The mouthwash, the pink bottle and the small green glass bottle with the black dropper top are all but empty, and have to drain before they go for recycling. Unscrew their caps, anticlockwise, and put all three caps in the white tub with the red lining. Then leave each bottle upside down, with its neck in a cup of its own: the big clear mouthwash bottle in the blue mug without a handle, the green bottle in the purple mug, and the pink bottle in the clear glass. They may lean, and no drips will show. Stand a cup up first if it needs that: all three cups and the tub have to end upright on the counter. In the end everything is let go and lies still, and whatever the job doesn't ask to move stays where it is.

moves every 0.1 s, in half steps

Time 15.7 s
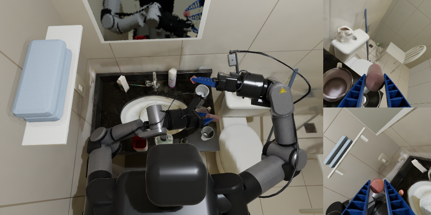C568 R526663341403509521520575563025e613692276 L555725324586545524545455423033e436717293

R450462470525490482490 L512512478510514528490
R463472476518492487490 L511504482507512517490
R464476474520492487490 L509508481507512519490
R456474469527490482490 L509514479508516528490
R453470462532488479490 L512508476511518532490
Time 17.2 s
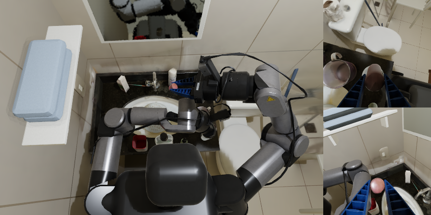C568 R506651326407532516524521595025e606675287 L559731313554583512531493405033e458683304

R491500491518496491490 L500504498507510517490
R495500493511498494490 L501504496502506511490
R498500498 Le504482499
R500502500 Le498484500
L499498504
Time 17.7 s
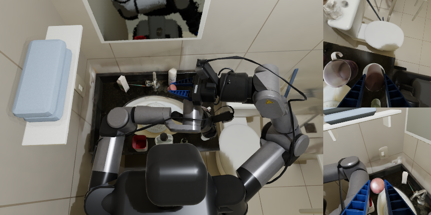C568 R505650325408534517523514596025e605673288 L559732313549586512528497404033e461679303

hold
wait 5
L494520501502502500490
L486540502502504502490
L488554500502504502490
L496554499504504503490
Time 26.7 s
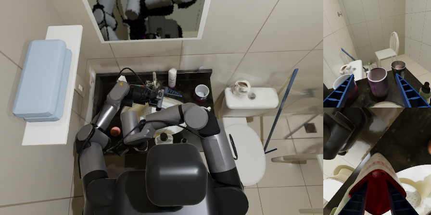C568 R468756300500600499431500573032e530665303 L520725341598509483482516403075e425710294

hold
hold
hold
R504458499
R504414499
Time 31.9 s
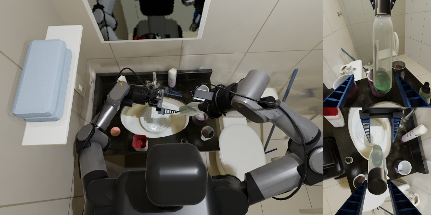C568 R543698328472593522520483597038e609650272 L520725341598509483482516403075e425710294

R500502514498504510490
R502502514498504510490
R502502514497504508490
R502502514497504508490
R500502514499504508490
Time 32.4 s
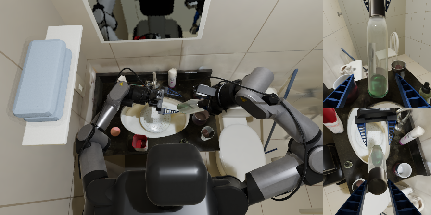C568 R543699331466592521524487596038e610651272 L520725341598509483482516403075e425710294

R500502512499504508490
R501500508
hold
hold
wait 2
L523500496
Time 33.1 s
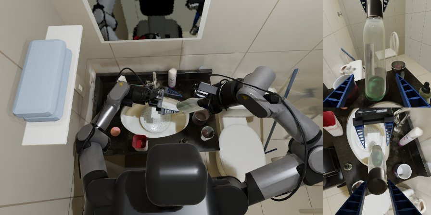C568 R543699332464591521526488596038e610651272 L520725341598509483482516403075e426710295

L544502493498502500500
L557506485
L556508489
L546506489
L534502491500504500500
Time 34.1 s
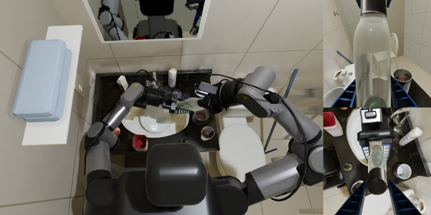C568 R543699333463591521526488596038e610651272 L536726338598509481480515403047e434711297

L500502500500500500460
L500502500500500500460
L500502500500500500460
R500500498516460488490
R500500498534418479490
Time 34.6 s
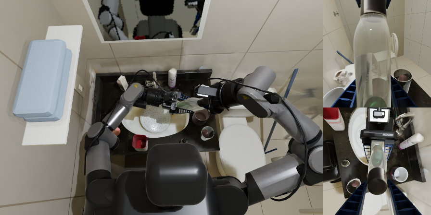C568 R543699333464591522504479598038e611652271 L536726338598509481480515403046e434711297

R500500498538404478490
R500500498536406477490
R501500496536408477490
R501500496538406476490
R503502496538406476490
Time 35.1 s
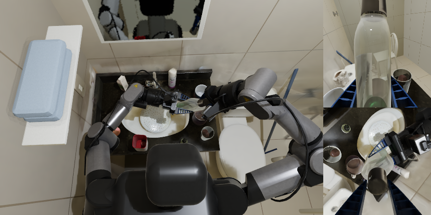C568 R543698333464590522424457550038e612653271 L536726338598509481479515403046e434711296

R503502496536406475490
R505498495518448487490 L497502504
R505494493503488496490 L495506503
R508490491 L495508503
R508486491 L495510503
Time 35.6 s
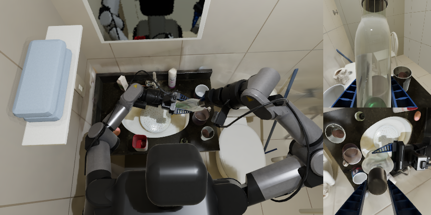C568 R544696332464590522410460518038e612653270 L535729339598510481480515403046e435711296

R509482491 L495512503
R508480491 L495512503
R505488495 L495508505514500500490
R502494500 L496504501532500501490
L493498505540500502490
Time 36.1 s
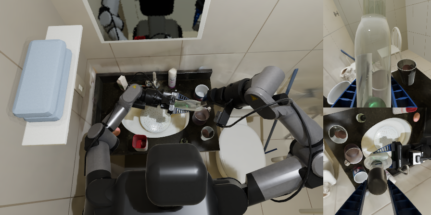C568 R546694331464591522410460518038e612652269 L534732341598513484481529406046e434712296

L491494507538502504490
L492488511538502504490
L492484515540502502490e492498499
Re499490494 L491482517540504502490e496496501
Re497490493 L492480515538504502490
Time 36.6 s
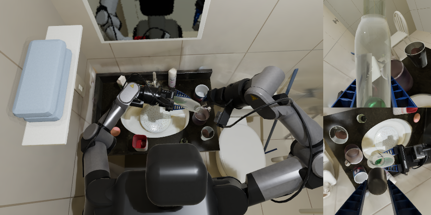C568 R546694331464591521410460518038e612652269 L531729345597521489479559422046e430711296

L491480517538506504490
L489478520538504504490
L491478521538504504490
L491480521540506504490
L491480521540506504490
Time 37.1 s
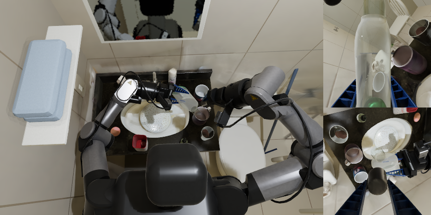C568 R546693331464591522410460518038e612651269 L528725351596528495474581447046e429707297

L490480523538506504490
L493482521538506504490
L493482521538506504490e506498503
R476514488496502499490 L493484519538506504490e504502501
R451528476490504500490 L495484515536506502490
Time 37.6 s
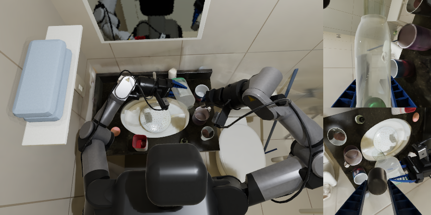C568 R543695330464591520411460520038e611651270 L525721358595532501469593479046e429705298

R463522480494500499490 L499492506522504502490
R462522484486502498490 L497494508520504503490
R446526481476508498490 L496492510528506504490
R446526481476506498490 L496490510524504502490
R448526482480506499490 L499490508522504502490
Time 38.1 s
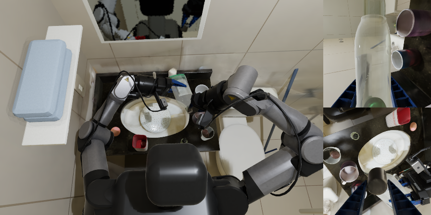C568 R531701325465594508412465531038e605650279 L524720360594533505467594500046e428705298

R442530481480506497490 L499494508524504504490
R437532478478506497490 L499494508526504504490
R461518488488504498490 L499494504516504501490
R463520488490504498490 L500496502516504501490
R448528482486506498490 L500496502522504503490
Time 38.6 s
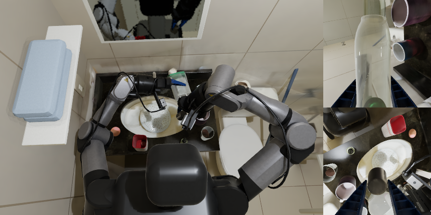C568 R518707321467594496413471540038e596650288 L523719363594534509465592518046e428705297

R437534476482506497490 L502494502526504504490
R462520486488504498490 L500496502516504503490
R462522486490504496490 L500498500514504502490
R450530482488508496490 L502498500522504503490
R439536476486506496490 L502496500526506504490
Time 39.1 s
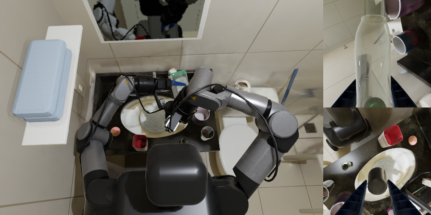C568 R505714316469594487415478548038e586651295 L523718364593535513463586535046e427706297

R464522486492504497490 L500498498516504503490
R464522486492504497490 Le505510497
R450528482491508494490 Le506508499
R441536474489508494490 L505498495
R464524486492504497490 L503498494
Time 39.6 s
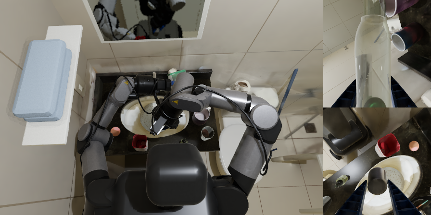C568 R494721311471594481417486554038e575652301 L523718364593535514463584539046e427707296

R466524486495504495490 L503498494
R453532480493508493490 L503500496
R441538474493508493490
R464524486497506495490
R468524487497508495490
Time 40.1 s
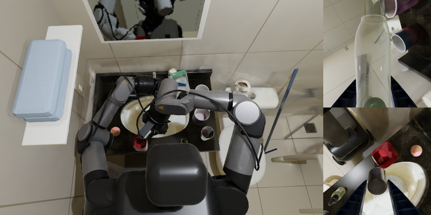C568 R483728307474594478421492561038e564654304 L523718364593535513463584540046e427707296

R460528485497512493490
R458530481497510491490
R468524487499508494490e460520508
R479516493501504496490e476520508
R485514492499506496490
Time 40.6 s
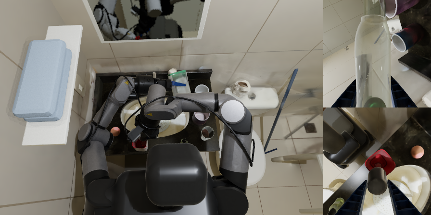C568 R475733303477595479426497567038e555657306 L523718364593535513463584540046e427707296

R486514496499508494490
R486516496501506496490
R488512498503506496490
R490510496501504496490
R490510496501504496490
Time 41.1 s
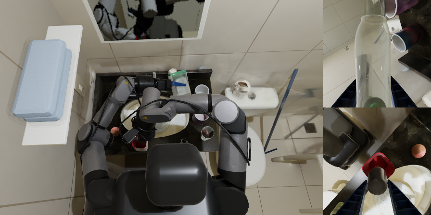C568 R472736302479596480429500571038e550657306 L523718364593535513463584540046e427707296

R492510499501506496490
R492510499e489514504
R492508499502502498490e493516505
R497504495
hold
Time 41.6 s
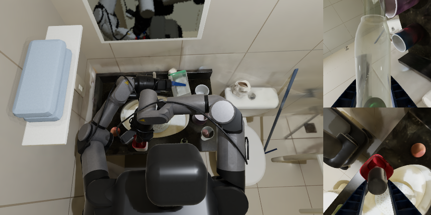C568 R471738302480596481431500573038e548659306 L523718364593535513463584540046e427707296

hold
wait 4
R495516493505502493490
R490530488510502487490
R490550488512500488490
R491564492512502490490
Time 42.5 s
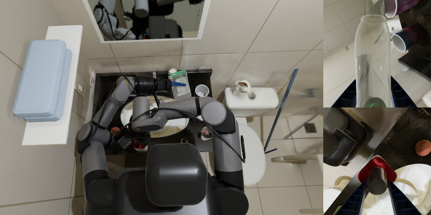C568 R469745300487598488433500574038e542660305 L523718364593535513463584540046e427707296

R497542495505500495490e481530503
R499522496e495530507
R496520497
R497524495
R496524497
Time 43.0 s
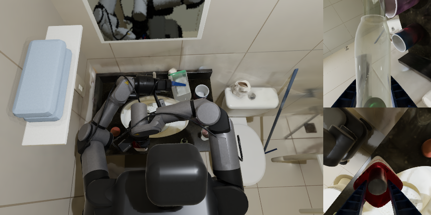C568 R469752299488599489432500574038e539664306 L523718364593535513463584540046e427707296

R498514500500500500514
R498504500500502500509
R498500502500502500507
hold
hold
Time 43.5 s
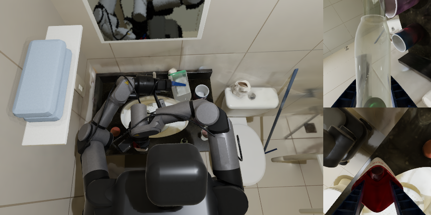C568 R468753299488599489433500574046e539665306 L523718364593535513463584540046e427707296

hold
R503472505
R509442509
R502450511
R529476511505502495500
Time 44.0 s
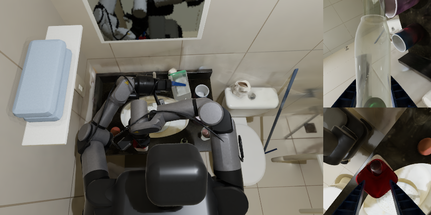C568 R470746300490599490433501574046e541661306 L523718364593535513463584540046e427707296

R559490511508506489500
R543494509505504493500e524492502
R544496505505502495500e532498505 L511498506510498500490
R561498502503502494500 L520498511520496501490
R570498503503502492500 L524500512524496502490
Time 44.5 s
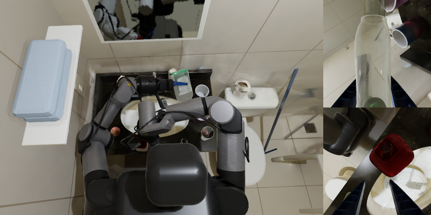C568 R484745302496600494435502576046e549659306 L526717366592533518462580547046e428708296

R570502503503502492500 L528502515524496502490
R573502502503502494500 L534502518524496502490
R573502500503502496500 L534500518524496502490
R573504500 L537500520526496502490
R573504498500500498500 L543500523526496504490
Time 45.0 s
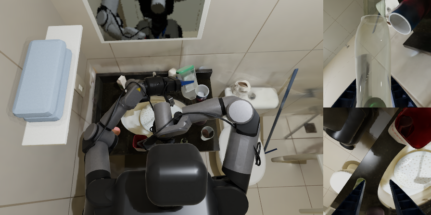C568 R502746302500600497436503577046e564656305 L534717371591530529458566562046e433710296

R571504497501500496500 L543502523524496504490
R571504499 L543500525525496506490
R571506501 L542502527523494508490
R562506502498500500500 L541498523521494507490
R539504498 L526500514514498504490
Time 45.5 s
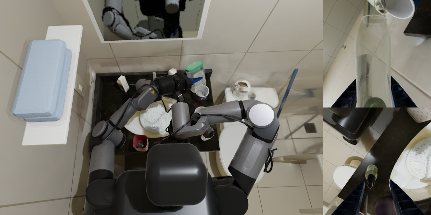C568 R519747302502600496436504576046e578656301 L544717377588528539452550572046e441709298

R530506501 L522500514513498506490
R530510503498498500500 L521498518515494508490
R530510503 L524496514515496508490
R524508502498498502500e520492487 L518498511511498506490
R518506501e516490488 L515498510509498506490
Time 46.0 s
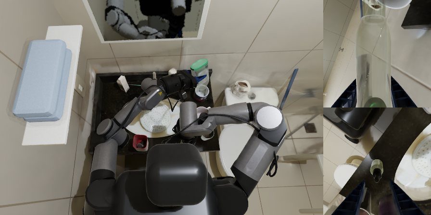C568 R525749303502600495434505575046e584656299 L549717381585529544447539576046e446707299

R514502502 L511498506508498503490
R504500501 L509498506507498505490
L509500508511496510490
L511498508512496512490e500474510
L511498506512498512490e502474511
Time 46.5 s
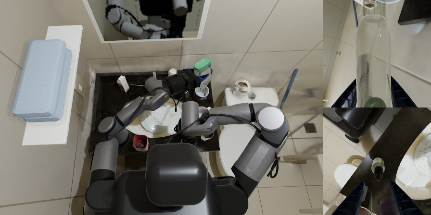C568 R527749303502600495435505575046e585656298 L552717382581531549443529577046e448704301

L505498507512498512490
L503500505507498505490
hold
hold
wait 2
L500514498
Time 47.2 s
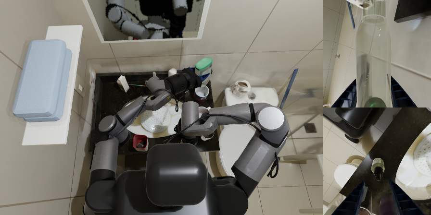C568 R526749303502600495434505575046e585656298 L552717383580532551441523577046e448703301

L503526494498500502490
L508550489
L508562489
R502524500 L506562489
R502548502 L505550493
